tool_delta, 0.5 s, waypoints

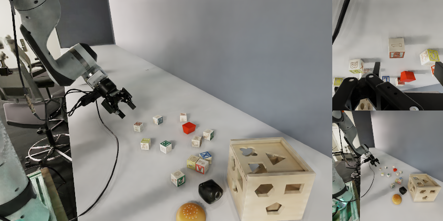R -181 396 807, 64 72 -27, 41 -2 91, 78. Camera 471, -3 44 90, 100 6 0

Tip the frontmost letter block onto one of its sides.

R477491469501499498509
